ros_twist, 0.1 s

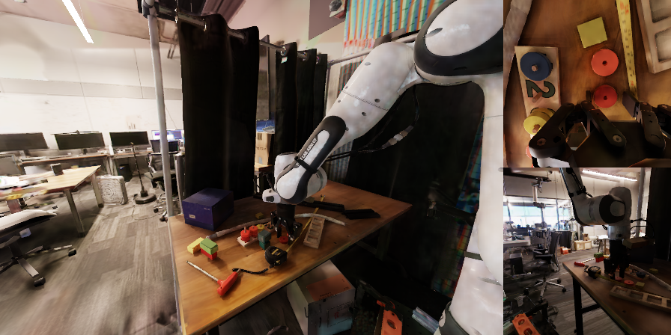R 477 -17 14, -1 0 -100, -100 9 1, 50. Camera 135 471 457, 71 -66 -24, -69 -72 -3

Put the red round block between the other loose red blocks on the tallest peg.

twist: {linear: {x: 0.000, y: 0.000, z: 0.000}, angular: {x: 0.00, y: 0.00, z: 0.00}}
gripper: {position: 0.049}
